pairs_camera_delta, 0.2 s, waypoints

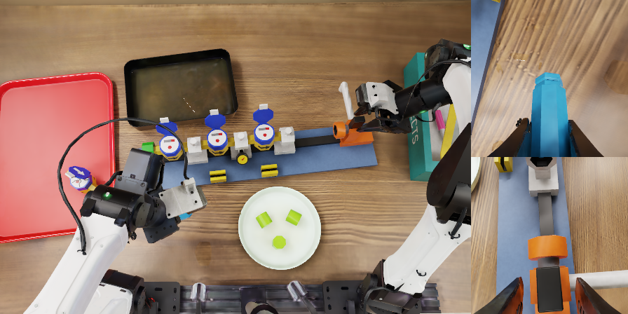R 272 -78 857, -64 27 72, -4 -95 31, 37. L -130 123 826, 26 19 95, 43 85 -29, 24. Camera 906, 0 -31 -95

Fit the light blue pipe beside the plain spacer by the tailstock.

R: position x=+0 y=+0 z=+0 grip=-1 | L: position x=+19 y=-1 z=-2 rotation rx=+5.4 ry=+15.0 rz=+0.3 grip=-11
